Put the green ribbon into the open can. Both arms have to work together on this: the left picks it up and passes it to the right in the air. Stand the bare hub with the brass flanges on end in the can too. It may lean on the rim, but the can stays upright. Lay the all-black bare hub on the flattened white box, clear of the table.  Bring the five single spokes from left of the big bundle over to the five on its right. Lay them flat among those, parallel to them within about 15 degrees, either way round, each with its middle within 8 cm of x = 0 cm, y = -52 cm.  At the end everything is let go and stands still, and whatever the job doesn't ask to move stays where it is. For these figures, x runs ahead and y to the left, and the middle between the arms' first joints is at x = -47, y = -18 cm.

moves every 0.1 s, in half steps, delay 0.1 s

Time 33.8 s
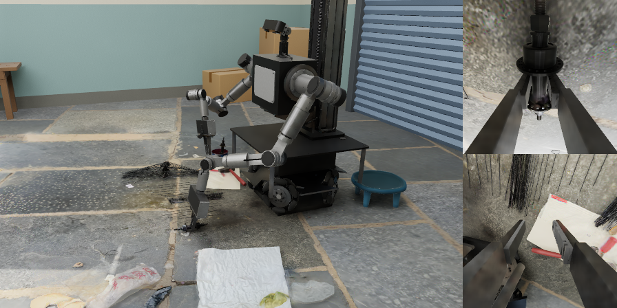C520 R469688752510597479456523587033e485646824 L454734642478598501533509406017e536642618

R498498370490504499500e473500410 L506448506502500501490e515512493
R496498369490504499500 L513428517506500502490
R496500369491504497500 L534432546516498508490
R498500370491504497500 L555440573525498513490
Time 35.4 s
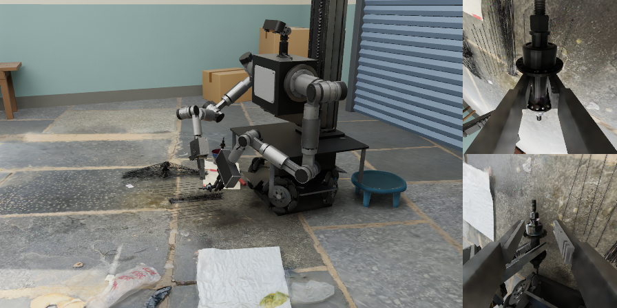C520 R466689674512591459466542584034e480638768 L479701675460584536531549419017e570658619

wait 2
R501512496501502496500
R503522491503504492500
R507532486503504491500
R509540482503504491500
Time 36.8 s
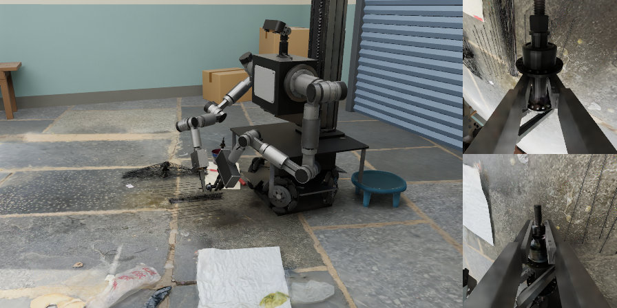C520 R468701668516590460472543586014e483637762 L479701676460584537530550419017e570659619

R499502502500500500487
R500502500500500500487
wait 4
L500500500500500500518
L500500500502500501518
L500500500499502502513
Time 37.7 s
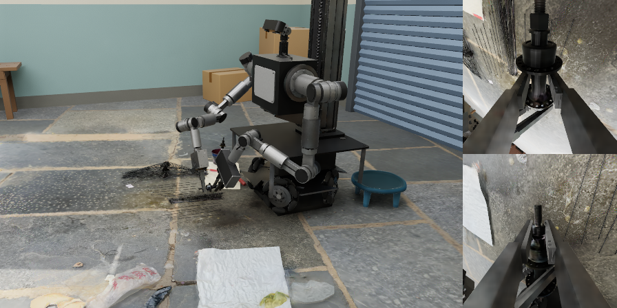C520 R468702668516591461472542586013e483637762 L479700676460584536531550419027e570659619

hold
hold
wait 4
L506488496
L512476491
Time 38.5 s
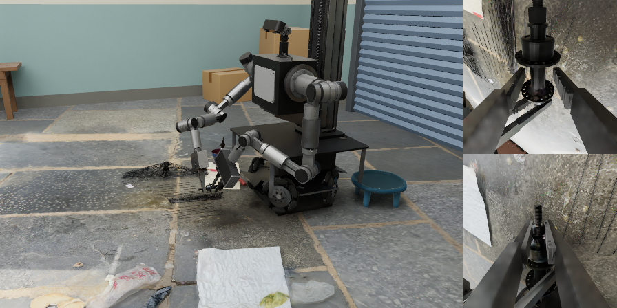C520 R468702669516591461472542586013e483637763 L479700675459584536530550419034e570658618

R500502517502502501490 L521458476
R501504534504502501490 L528444463e508500490
R500510564509504503490 L532446433501500498505e514498467
R502514584511508504490 L532454410501500498505
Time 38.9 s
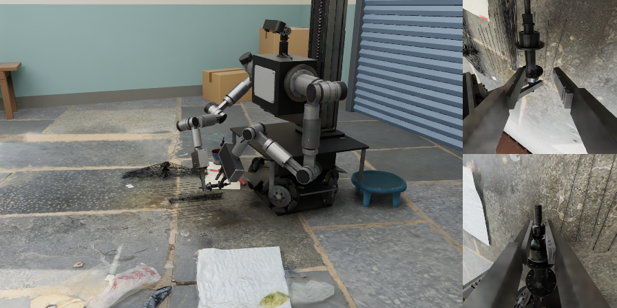C520 R468702674515592463473540587013e484640767 L483690668459584537530550419035e572658615

R503518605513508505490 L531460396500500500506
R502520618518508504490 L528460398
R502520624518510504490 L526468403498500499506
R503520622517510506490 L523470411
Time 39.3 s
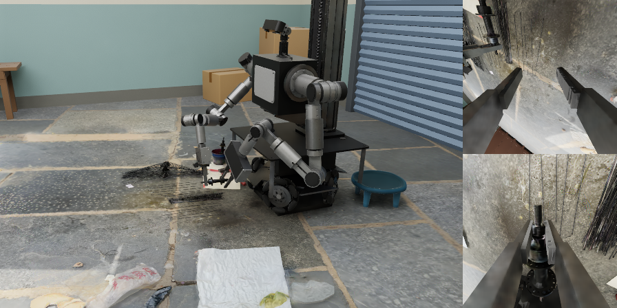C520 R469705696510596472477529593013e485647781 L490681647460584537530550419043e576655601

R503520622517510506490 L519476428e524472434
R502520626518510504490 L516480444e522474444
R502520624518510504490 L510486461
R500520625517510506490 L507492475
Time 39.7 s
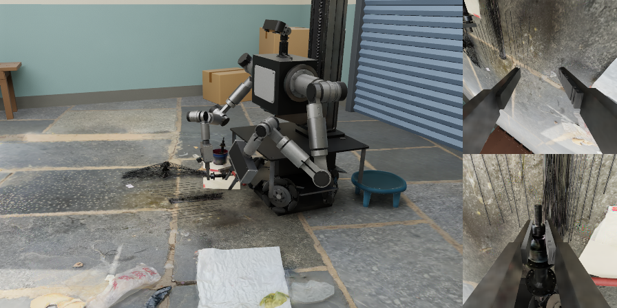C520 R470709722504599484483517597013e488651798 L494676633460584536531550419046e580650589

R503520622515510505490 L505496487
R504520625517510506490 L501498496
R500534619516508504490
R499546614512506502490
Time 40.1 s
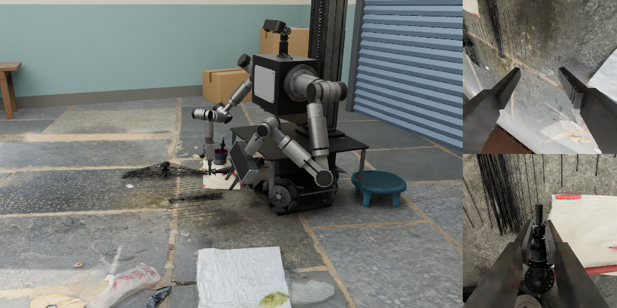C520 R471714749500600496490504599013e492652816 L495675630460584536531550419046e581649587

R497556592508504503490
R495564568
R495558545
R497546527
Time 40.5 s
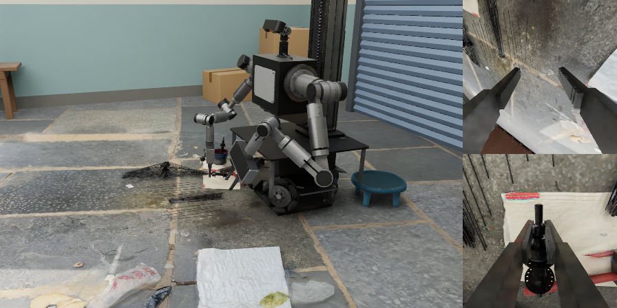C520 R469726766498600500492500600013e498651829 L495675630460584536531550419046e581649587

R500536513
R500528506
R500514500
hold
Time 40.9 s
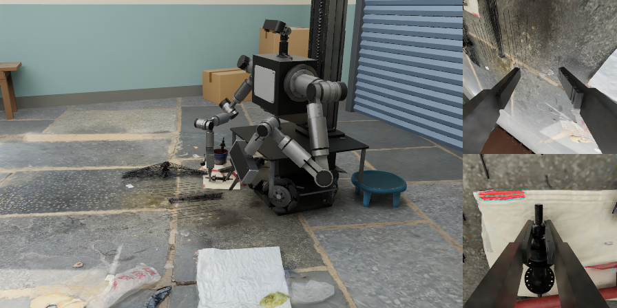C520 R469733769498600500492500600013e500651832 L495675630460584536531550419046e581649587

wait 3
R501502498
R499504496
R499504496500500500514
R501502498500500500514
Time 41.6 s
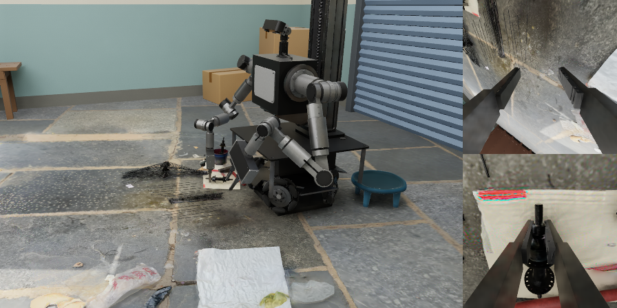C520 R469733768498600500492500600015e500651831 L495675630460584536531550419046e581649587

R500500500500500500509
hold
R500486500
R500472500
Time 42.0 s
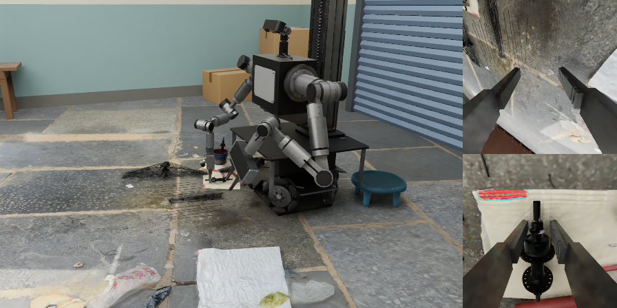C520 R470733768498600500491500600026e500652831 L495675630460584536531550419046e581649587

R500472487500500500495
R500478477500500500495
R496478452500498500492
R495476430500496500493
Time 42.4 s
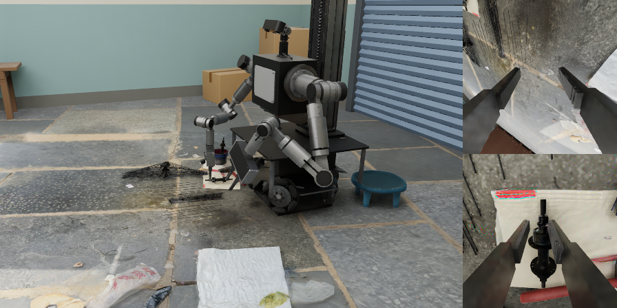C520 R469727763499600500491499600019e497652825 L495675630460584536531550419046e581649587

R495486407500494500500
R493498389500490500500
R492502385499488497500
R493500383499488497500
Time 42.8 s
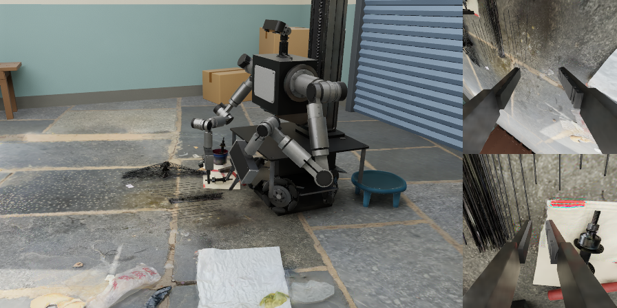C520 R468726744499600501486499599016e492653809 L495675630460584536531550419046e581649587

R494500381500488500500
R494500381500488500500
R495506394500490500500
R495510401500490500500
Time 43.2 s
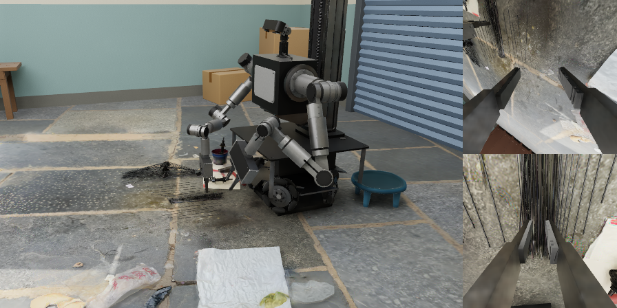C520 R467727717500600501477499597016e488649785 L495675630460584536531550419046e581649587

R497526431500494500500
R499538455
R500534477
R501522485
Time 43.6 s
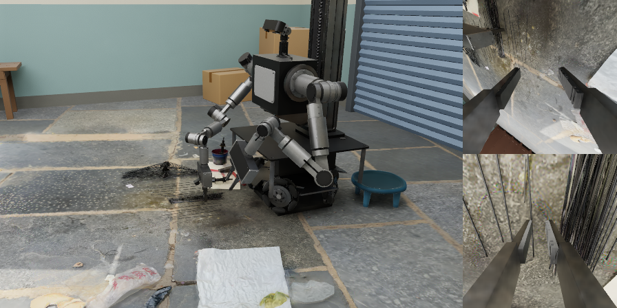C520 R466733707500600501475499597016e488646772 L495675630460584536531550419046e581649587

R500510494
hold
hold
hold
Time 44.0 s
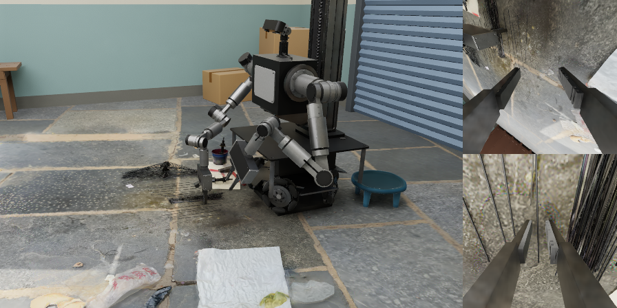C520 R466735706500600501475500597016e489645770 L495675630460584536531550419046e581649587

R501506498
R499510497
R499508497
R500508500
R500504500
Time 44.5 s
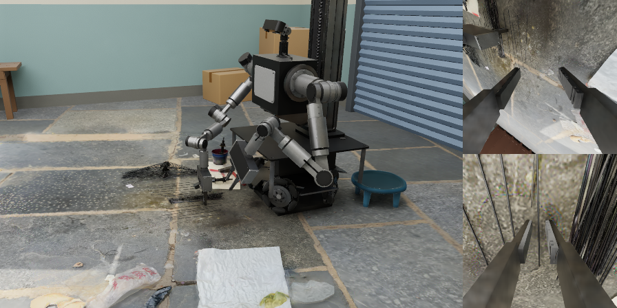C520 R466737705500600500475500597016e489645769 L495675630460584536531550419046e581649587

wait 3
R502502501
R502504501
R500502500500500500484
R498500499500500500484
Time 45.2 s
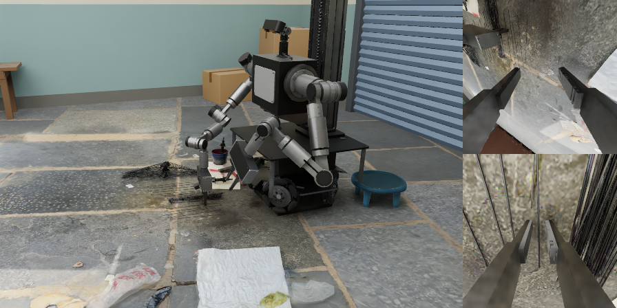C520 R466737705500600500475500597011e489645769 L495675630460584536531550419046e581649587

R500500500500500500494
hold
R499484502
R499468504
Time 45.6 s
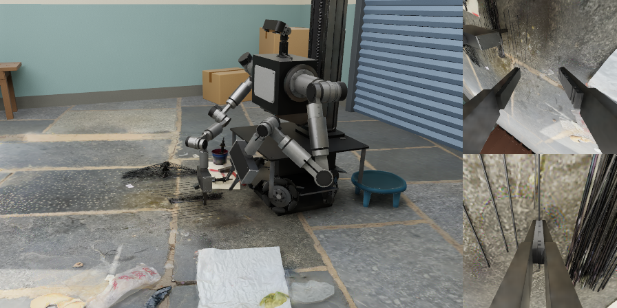C520 R466736705500600500474500597001e489645770 L495675630460584536531550419046e581649587

R485452524
R473440546
R451466576
R433490599
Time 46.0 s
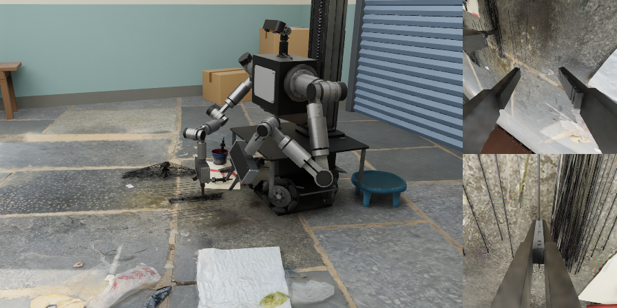C520 R460726714499600500474500596001e484646780 L495675630460584536531550419046e581649587

R427498608
R429500602
R429500604500504500500
R429500604
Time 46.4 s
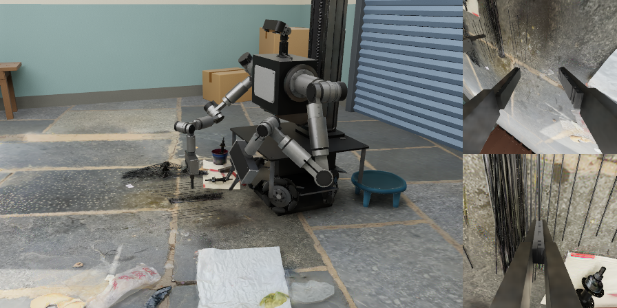C520 R446726734500600501474499597001e479646795 L495675630460584536531550419046e581649587

R429500604
R430498600
R441510587
R450520575
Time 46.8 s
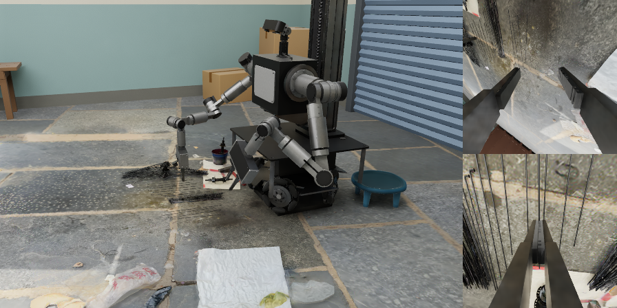C520 R432726756500600501475499597001e476644809 L495675630460584536531550419046e581649587

R472534549
R485544531
R495534513
R501524504
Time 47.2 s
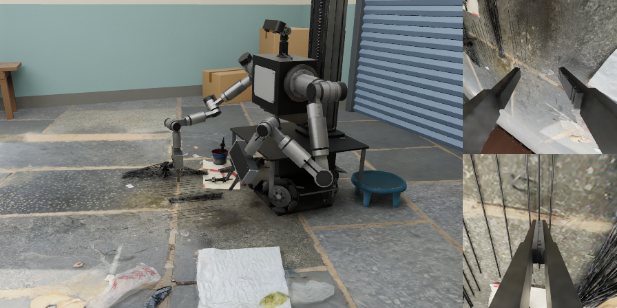C520 R426733766500600501476499597001e475643813 L495675630460584536531550419046e581649587

R501512498
hold
hold
hold
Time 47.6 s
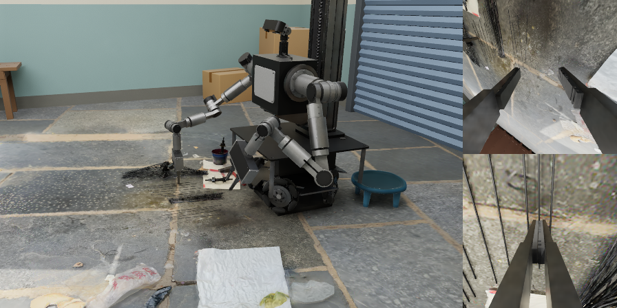C520 R426735766500600501476499597001e476644812 L495675630460584536531550419046e581649587

hold
R500500500500502500514
R500500500500502500509
hold
hold
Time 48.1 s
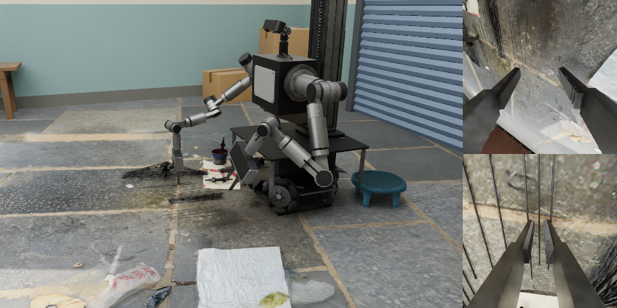C520 R426735766500600501476499597010e476644812 L495675630460584536531550419046e581649587

R500490500
R500482500
R505476491
R510472484
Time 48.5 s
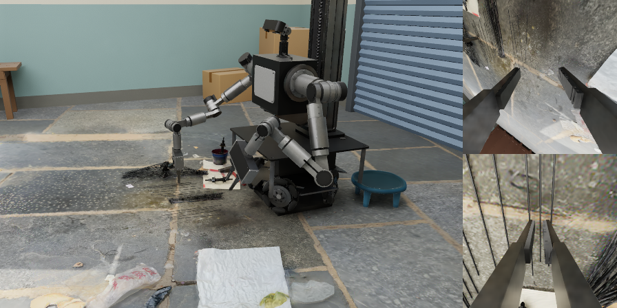C520 R427733765500600501476499597010e476643813 L495675630460584536531550419046e581649587

R523464466500498500505
R536458447500498500505
R550474425
R562492405500498500500
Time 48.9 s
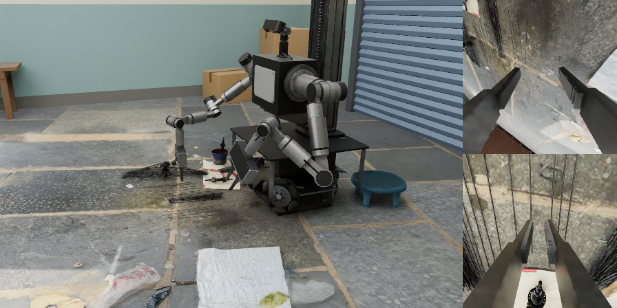C520 R434725754500600500476500597014e476644808 L495675630460584536531550419046e581649587

R566500398500496500500
R568500399
R570500400498496499500
R567502401
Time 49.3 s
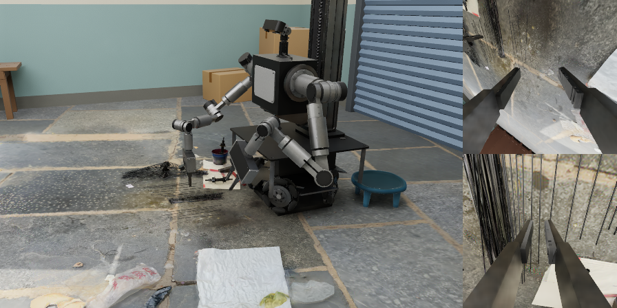C520 R446725735500600500474500597014e479646796 L495675630460584536531550419046e581649587

R568502399500496500500
R568500399
R569500397500496500500
R567500401
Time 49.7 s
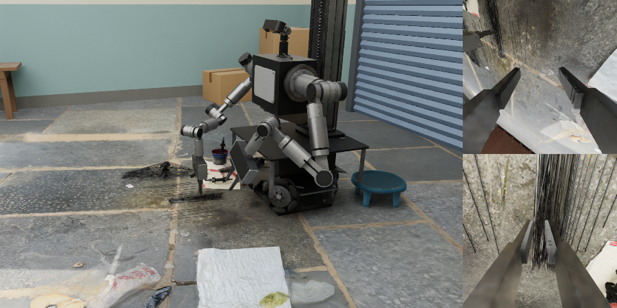C520 R461726714500600501472500596014e484646779 L495675630460584536531550419046e581649587

R565500402500496500500
R563502406
R546520430
R533536448499498502500
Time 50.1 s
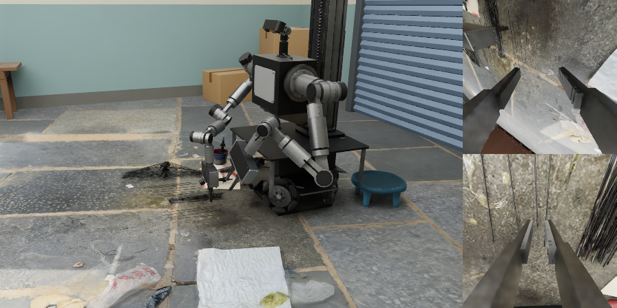C520 R475727694501600500470500595014e491641762 L495675630460584536531550419046e581649587

R520538467
R512534483
R505526493
R503518499
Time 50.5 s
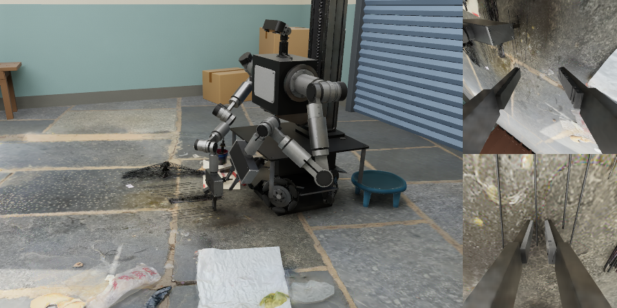C520 R478735689500600501470499595014e496638753 L495675630460584536531550419046e581649587

R501508498
hold
hold
hold
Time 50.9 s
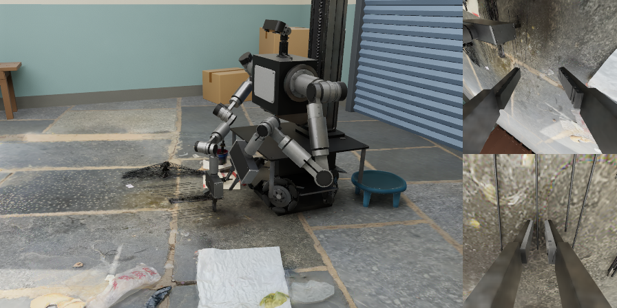C520 R478737688500600501469499595014e497637752 L495675630460584536531550419046e581649587

R498500499498500499486
R498500499498500499486
R500500500500500500495
hold
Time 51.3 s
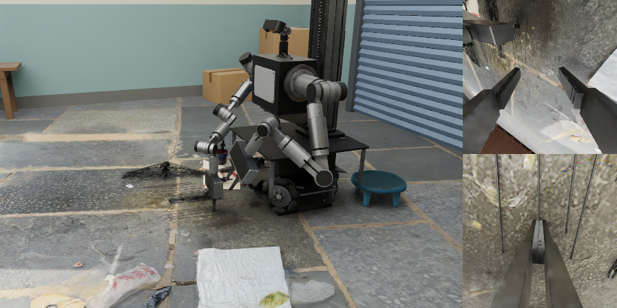C520 R478737688499600500469500595001e497637752 L495675630460584536531550419046e581649587

R499484502
R499466504
R487450523
R477442547
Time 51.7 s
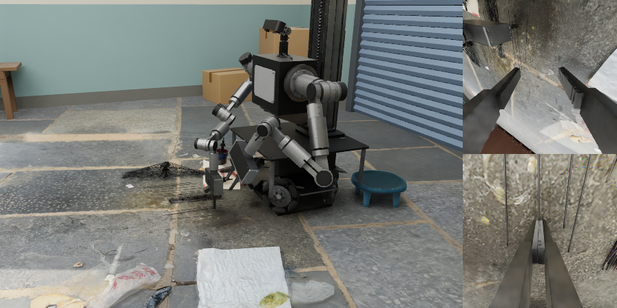C520 R478731689500600500469500595001e495639756 L495675630460584536531550419046e581649587

R456468582500504500500
R441492600
R436500609502504501500
R435502611
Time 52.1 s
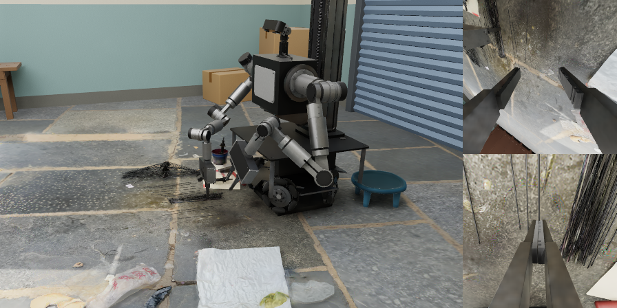C520 R468725706499600500471500596001e487645773 L495675630460584536531550419046e581649587

R438502607500504500500
R438502607
R437502609500504500500
R435502611
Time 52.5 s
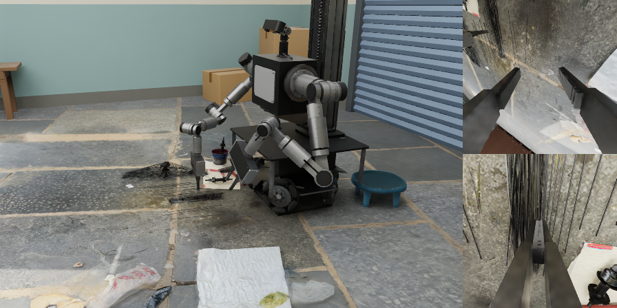C520 R454726729499600500473500596001e482648793 L495675630460584536531550419046e581649587

R438502607500504500500
R437502609502506501500
R447512594
R458522576
